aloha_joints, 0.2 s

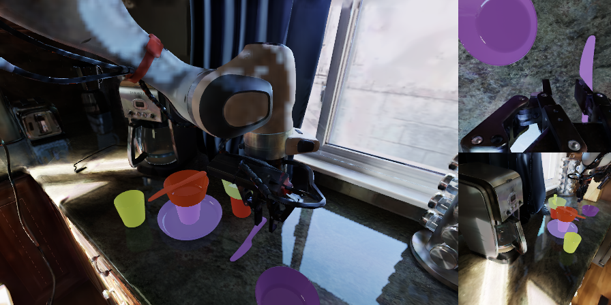R joints 0 9 -23 -120 -2 130 -22, 529 -228 127, -1 -9 -100, -1 100 -9, 32. Camera 204 -396 487, 68 57 -47, 64 -77 0
[0.004, 0.151, -0.393, -2.091, -0.034, 2.271, -0.381, 0.36]

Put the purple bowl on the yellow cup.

[0.019, 0.074, -0.419, -2.240, -0.206, 2.381, -0.264, 0.36]
